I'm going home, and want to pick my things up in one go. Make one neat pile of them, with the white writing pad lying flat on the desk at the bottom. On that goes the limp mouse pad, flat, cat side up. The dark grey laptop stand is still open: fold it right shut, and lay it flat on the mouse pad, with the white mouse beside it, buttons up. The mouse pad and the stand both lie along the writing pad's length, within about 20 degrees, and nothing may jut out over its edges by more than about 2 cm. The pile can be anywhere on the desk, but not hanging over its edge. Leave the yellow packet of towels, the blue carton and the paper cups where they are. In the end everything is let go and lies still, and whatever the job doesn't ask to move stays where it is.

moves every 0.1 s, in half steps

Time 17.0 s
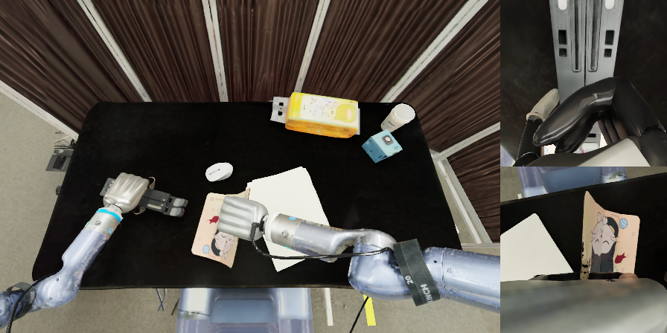C568 R496638266497599485402500518007e581545236 L420665288517598496525499597059e387569218

R550426545504522499499
R553432550503536497499
R551438555496548501499
R552444566498550501499
R550456574500548500499
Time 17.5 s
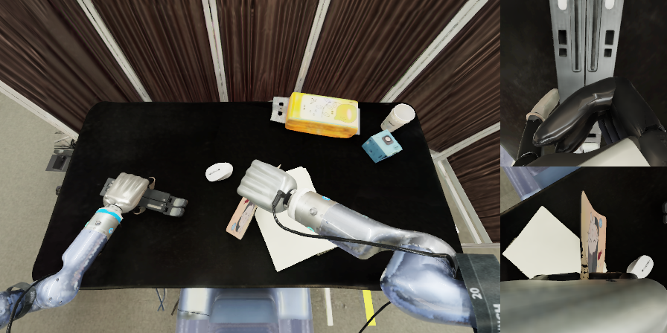C568 R509622280494599488413500549007e579527228 L420665288517598496525499597059e387569218

R546464576501548502499
R541476577500544500499
R535482579500542500499
R531492578500538500499
R529500579498538501499
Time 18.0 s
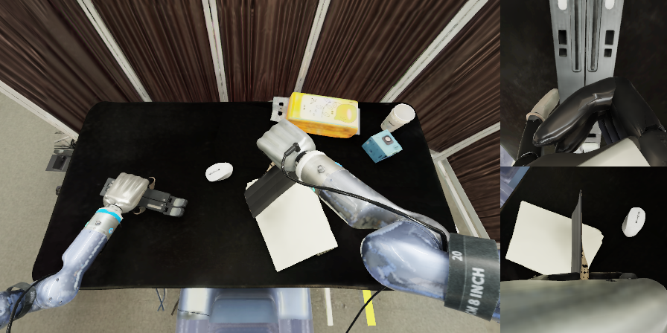C568 R518617300489599492437500578007e565520228 L420665288517598496525499597059e387569218

R527502580498538501499
R524502578500536500499
R523504568500532500499
R521504561498530501499
R510504532497516499499
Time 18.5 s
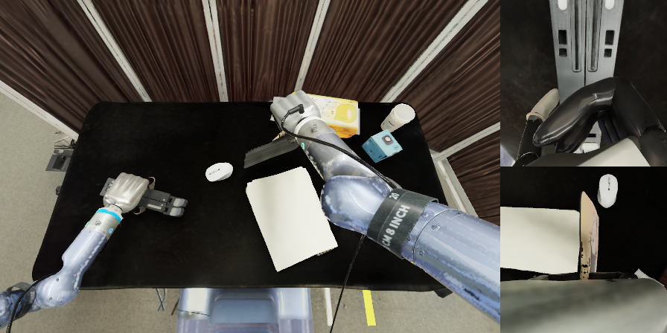C568 R524617318487599495461500592007e550522232 L420665288517598496525499597059e387569218

R503502510
R501504497
hold
hold
hold
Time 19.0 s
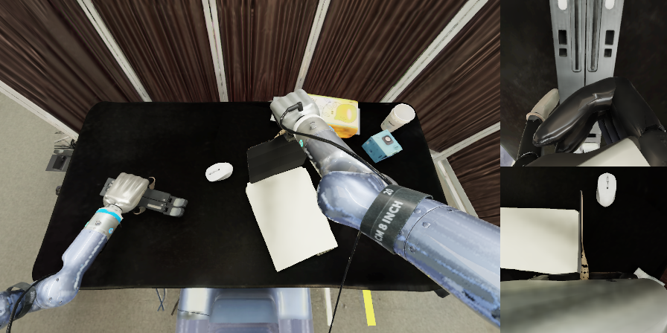C568 R524617318487599495462500592007e548523232 L420665288517598496525499597059e387569218

hold
hold
hold
hold
hold
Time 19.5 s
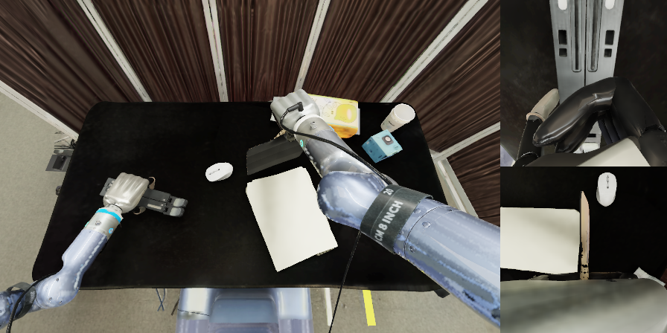C568 R524617318488599494462500592007e548523232 L420665288517598496525499597059e387569218

hold
hold
hold
hold
hold
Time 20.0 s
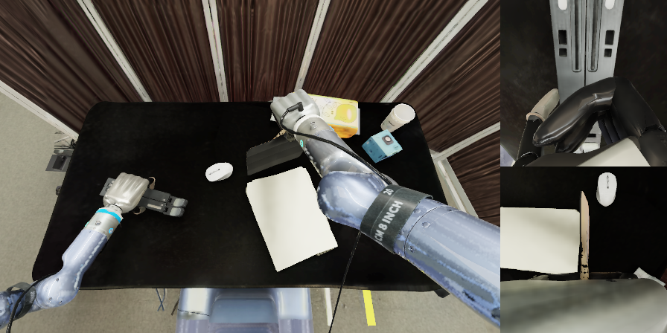C568 R524617318488599494462500592007e548523232 L420665288517598496525499597059e387569218

hold
hold
hold
hold
hold
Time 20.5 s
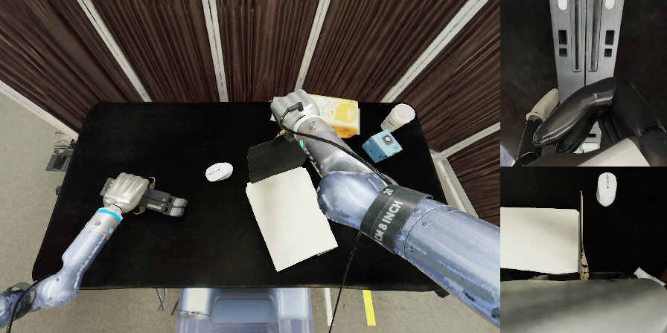C568 R524617318488599494462500592007e548523232 L420665288517598496525499597059e387569218

hold
hold
hold
hold
hold
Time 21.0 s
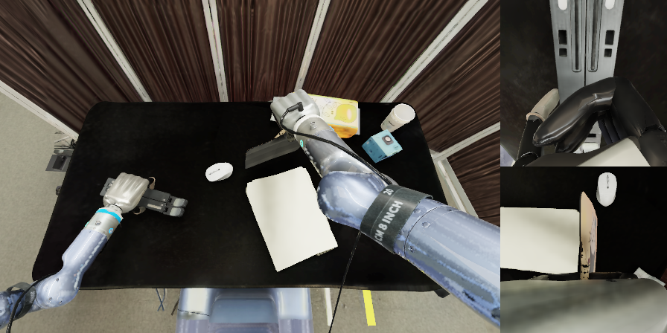C568 R524617318488599494462500592007e548523232 L420665288517598496525499597059e387569218

hold
hold
hold
hold
hold
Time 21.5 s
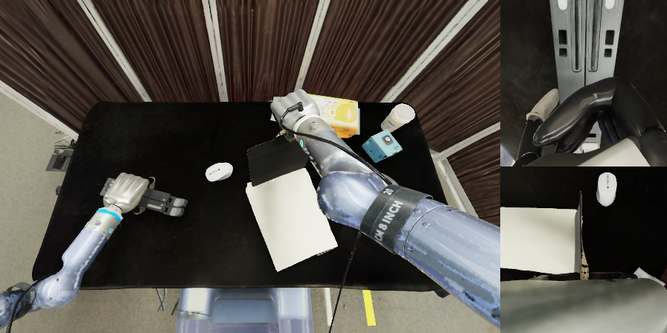C568 R524617318488599494462500592007e548523232 L420665288517598496525499597059e387569218

hold
hold
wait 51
R500514485505502503499
R502526472508502504499
R511530446512502505499
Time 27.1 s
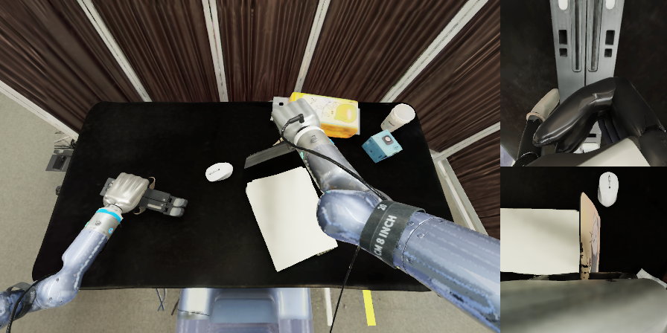C568 R525621314486599498463496593006e550525234 L420665288517598496525499597059e387569218

R518522436519502509500
R522522424524502509500
R526520423526504509500
R523528420524504509500
R524532421522502510500
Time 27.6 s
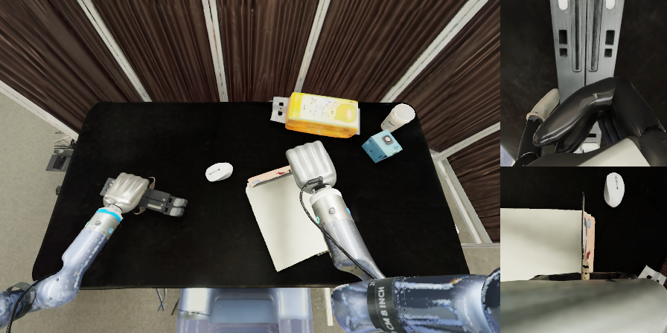C568 R531627294478596518467475591004e555539240 L420665288517598496525499597059e387569218

R524540421519502509500
R525544425519504509500
R523552426513502507500
R524554428507500502500
R521558433
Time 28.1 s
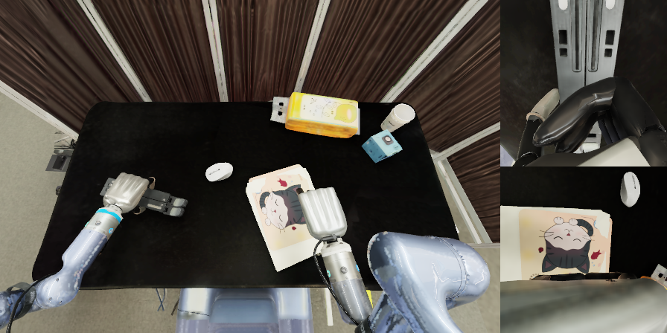C568 R538640276475592529469464588000e558573244 L420665288517598496525499597059e387569218

R520562435e595606456
R516564438497502505500
R516564438
R516566445491498499500e540558454
R516566449486498496500
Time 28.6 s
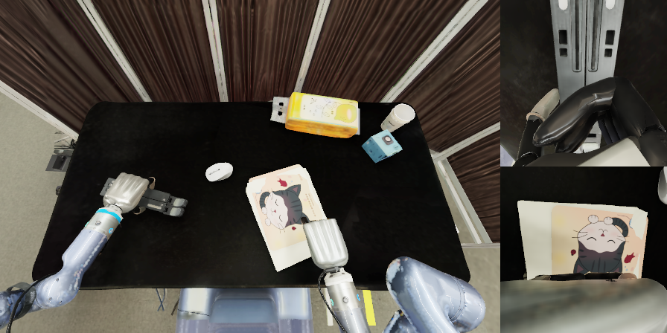C568 R542657261476594526468467589000e574594232 L420665288517598496525499597059e387569218

R513568454484498495500
R513572454484498495500e533526465
R514564464486498494500e539520465
R508554472486498496500
R507544481488498495500
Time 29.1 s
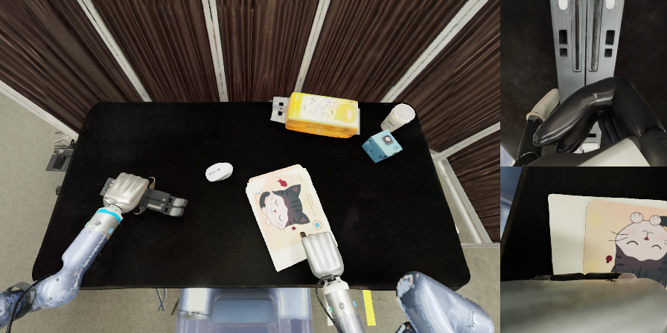C568 R545672252480597513465481592000e579599226 L420665288517598496525499597059e387569218

R507542481488500495500e516506485
R505540484488500495500e516504485
R504538486489498497500
R507538489490498495500
R509540487490498495500
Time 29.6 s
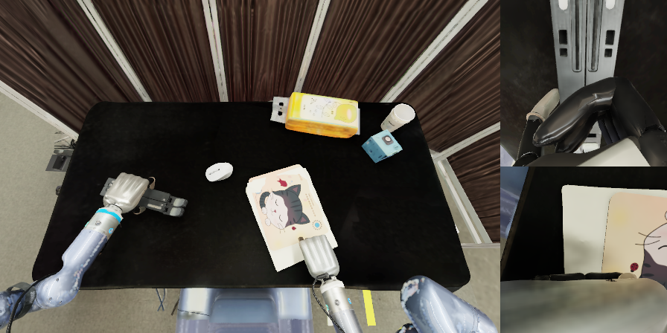C568 R547682249484599504463491592000e581600224 L420665288517598496525499597059e387569218

R503524491493500498500
R501508496
hold
hold
hold
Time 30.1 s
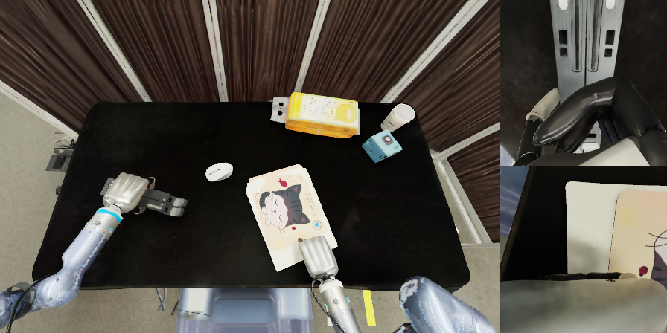C568 R547684248485599502463493593000e581600224 L420665288517598496525499597059e387569218

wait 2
R495488512498500501517
R493476523497500499517
R490482541497502497530
R485496546492504496522
R486506542491504497523
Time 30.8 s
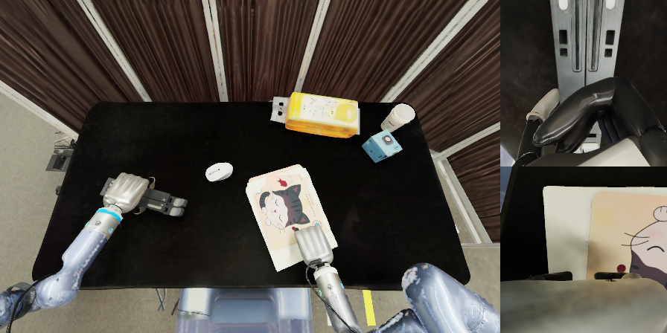C568 R544682255486599497465498593030e579595229 L420665288517598496525499597059e387569218

R490512535493504498515
R497514518
R500512506499500498495
R500510500500500500476
R500506500500500500480
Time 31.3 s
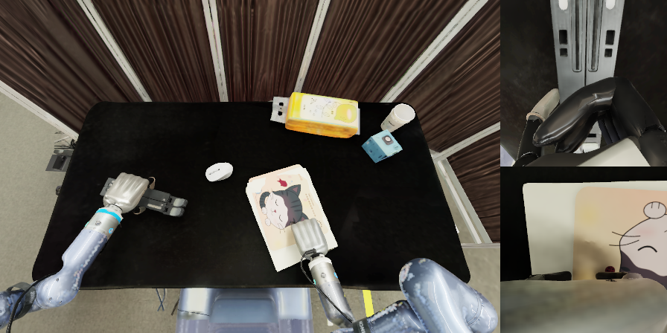C568 R543684258487599495466500594025e577593231 L420665288517598496525499597059e387569218

R502508499500500500474
R500510500500500500484
R500506500
hold
R504484492
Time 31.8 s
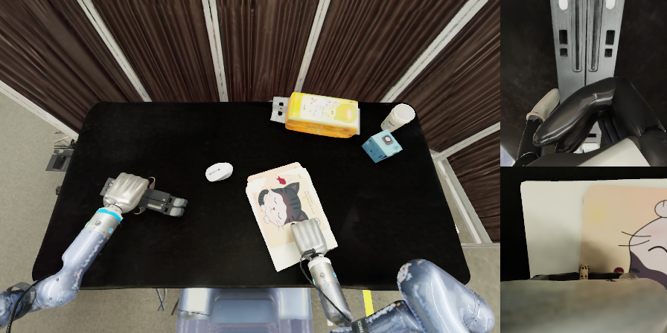C568 R543685258487599495466500594008e577594231 L420665288517598496525499597059e387569218

R507466487
R514470477502498499498
R517480466502496499498
R517498461
R515508466500496500498
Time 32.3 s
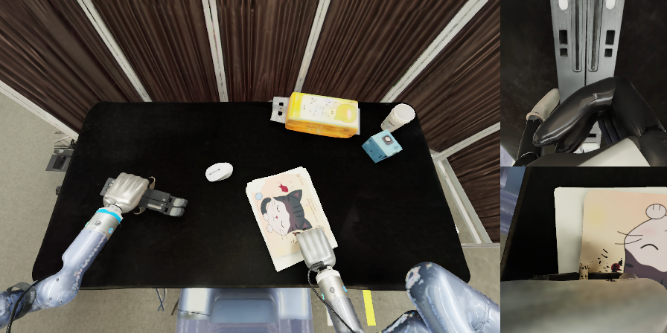C568 R546681251487599495464500593008e580594229 L420665288517598496525499597059e387569218

R509520481
R504526492
R500516500
R499506498
hold
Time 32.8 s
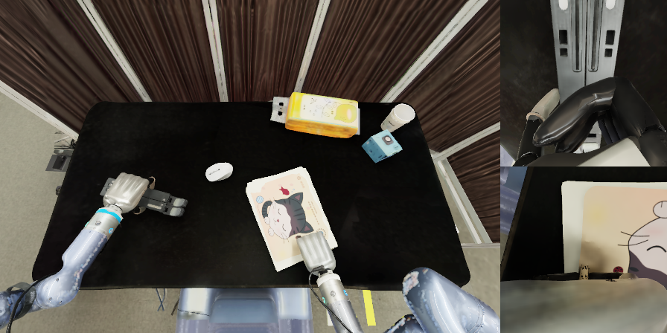C568 R546684249487599495463500593008e580596227 L420665288517598496525499597059e387569218

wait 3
R500498500500500500516 L530502497500508500490
R500494500500500500516 L561502494501516502490
R500492500500500500524 L600502490500524500490
R501488504502500499517 L612502488499528498490
R506474505502500499510 L618502489499530498490
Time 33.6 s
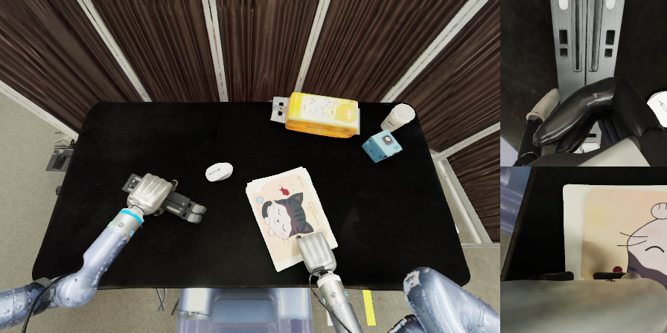C568 R546683248487599494463500593024e581595227 L439666286515599494541499591059e391571223

R508462504 L620502488500532500490
R531450513509498508500 L622502487499532498490
R552444518515496516500 L619502486497530499490
R582442521517498516508 L617502487498530501490
R589442523515500516508 L617502487500530500490
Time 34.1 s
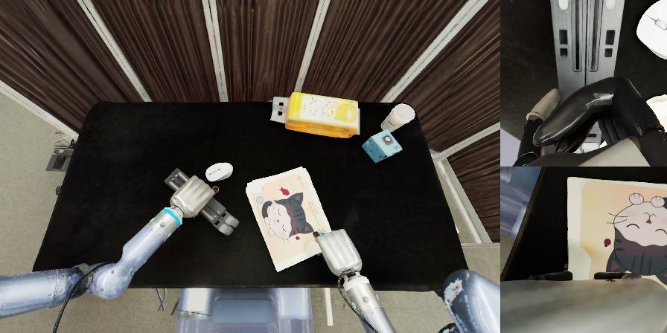C568 R557670252475597503463488592028e591586226 L468666283513599490564500577059e402574233

R599448524514504512515 L617504487500530500490
R601454521513506509513 L620502488499530498490
R603458521511508509517 L620500488499532498490
R603458521511508509513 L619500486500532500490e576500535
R602460519511506507517 L619502486500532500490e579500532
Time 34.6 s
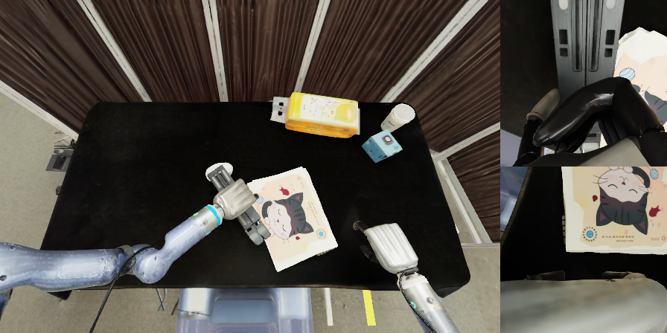C568 R582659257464592515472474592049e602575219 L497667281510599487582500557059e418576242

R598462518511506507513 L619502486500532500490
R583468516510506505513e529478464 L619502486500532500490
R566474511508506504509e522484468 L621502485500532500490
R533486506503502503506 L608510485501526502490
R511494503 L596518487501522502490
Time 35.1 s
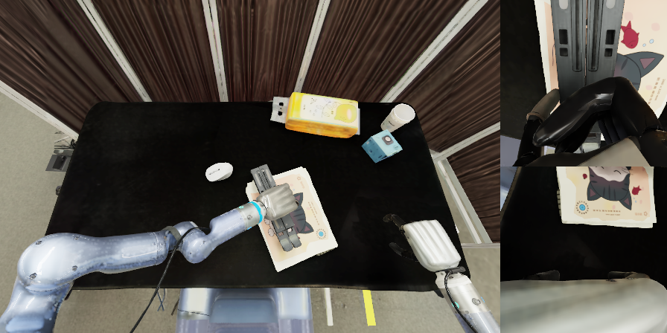C568 R598653260461589522477468592061e607570213 L525668279506599485593500536059e437581244

L584528488500512500490
L575534491
L570536491
L567536492
L546534494
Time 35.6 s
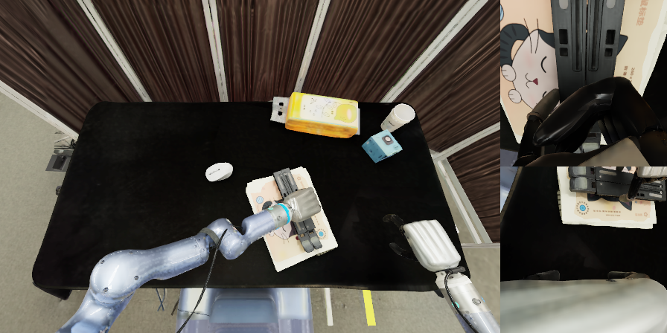C568 R598653260461589522477468592061e607570213 L543676278506598484594499534059e451593239

L527530494
L510526499e540494494
L503524501505506503490e537488497
L501512502505506503490
L501504502505504503490
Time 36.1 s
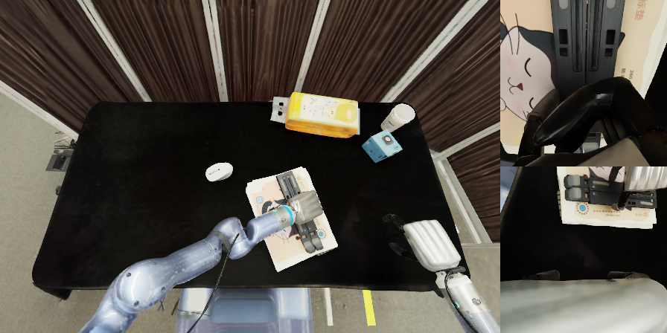C568 R598653260461589522477468592061e607570213 L545681278505599484595500533059e459595236

hold
hold
hold
L499502498500500500514
L499500498500500500510
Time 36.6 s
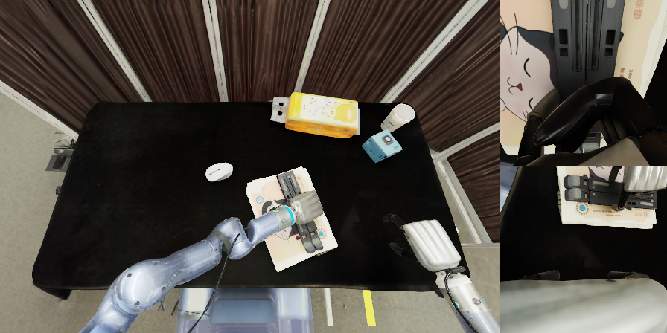C568 R598653260461589522477468592061e607570213 L545681278505599485595500532059e458594236

L499498498500500500516
L499494498498500501513
L494470502498498501508
L490450503
L477446507491482492505e475434541
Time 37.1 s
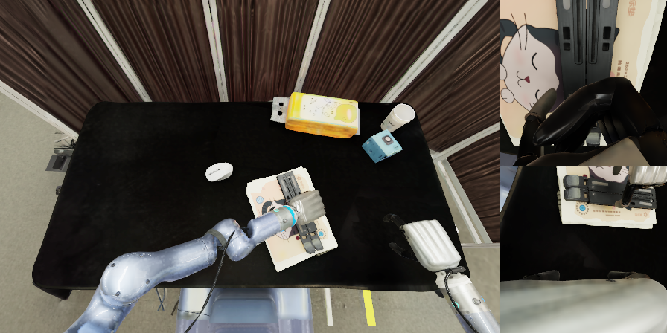C568 R598653260461589522477468592061e607570213 L544675277505599486595500532066e454591239

L456454520494472494505
L433472535494458494507
L421486548494448494506
L422496545494448495507
L427496541494450495506
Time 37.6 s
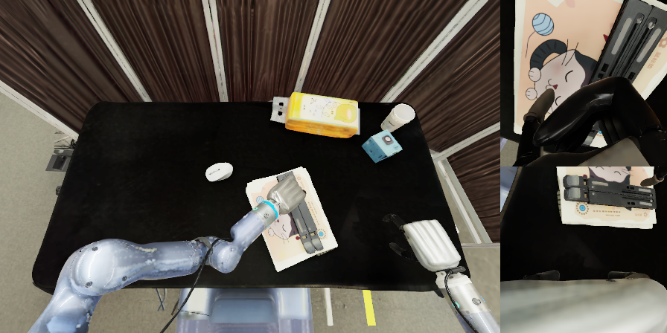C568 R598653260461589522477468592061e607570213 L531670284514598485580497560071e451581244

L427496541496452493507
L426496540496452493506
L426496540494452495507
L426494540494452495506
L426494540496452493507
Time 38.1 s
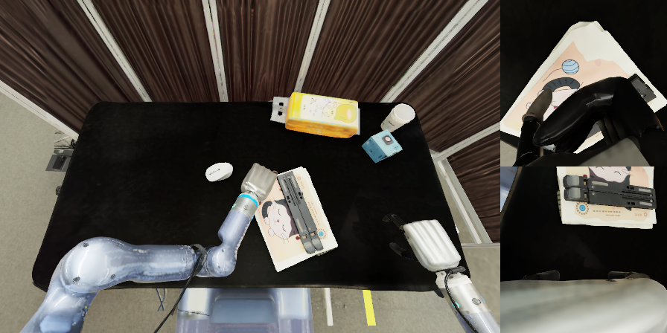C568 R598653260461589522477468592061e607570213 L511669295526596490545497589078e447582244

L426496540496452495505
L428496537496452495506
L430498536494452494506
L428498537494452494507
L427498535494452495505
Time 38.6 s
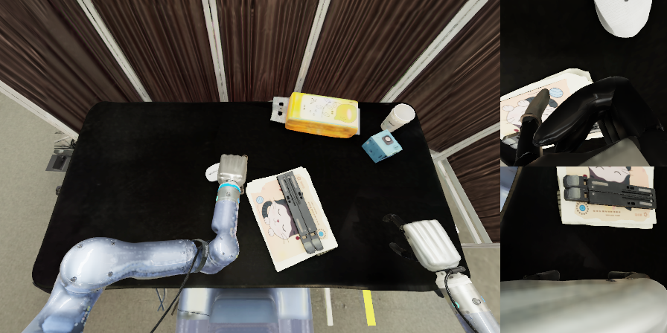C568 R598653260461589522477468592061e607570213 L494667305534594500504499600084e446583244

L429498535494452495506
L431498534496452493506
L437512532496466495505
L441530531497478497500
L453542525497490499500
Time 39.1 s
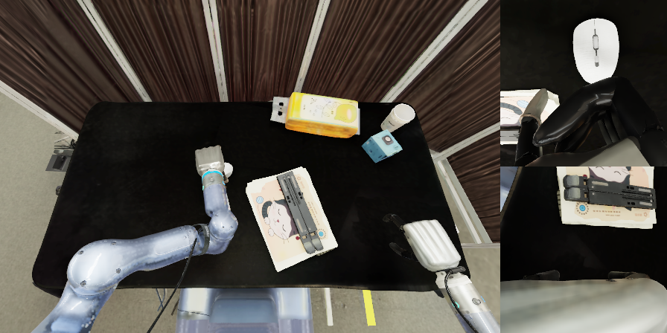C568 R598653260461589522477468592061e607570213 L477670315537593509473501596087e447586243

L464544519
L484528509
L494510502
hold
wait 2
L500520500
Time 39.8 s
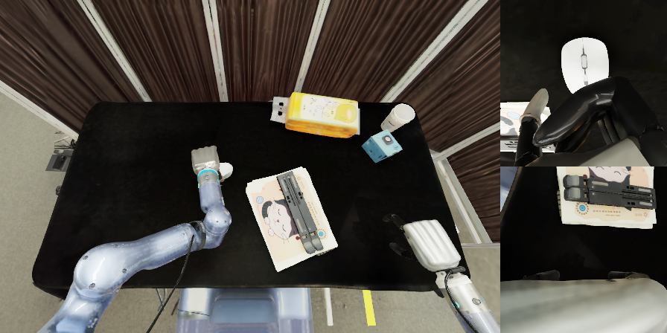C568 R598653260461589522477468592061e607570213 L474675317537593509473502596087e447590241

L500538500
L503546495
L503544497
L502526499498500501488
L504510499498500501488
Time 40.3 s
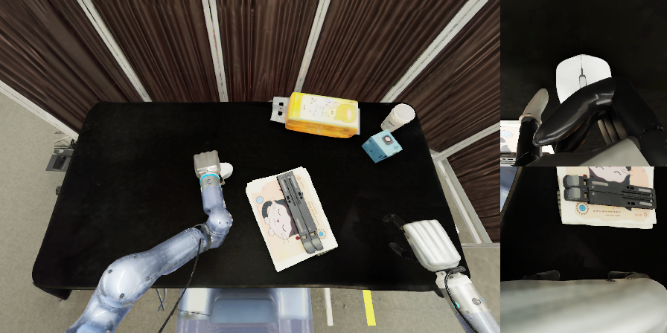C568 R598653260461589522477468592061e607570213 L474683317536593508473502596085e452596237

L504500499500500500478
L501502497500500500483
L501502497500500500477
L500502500500500500484
L500502500500500500490
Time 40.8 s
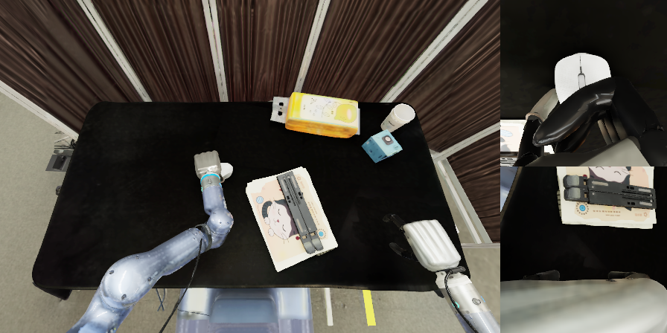C568 R598653260461589522477468592061e607570213 L474683317536593508472502596060e452595237

L499502498500500500490
L506478494500500500490
L511452488
L508434493e477442534
L503434495e484442530
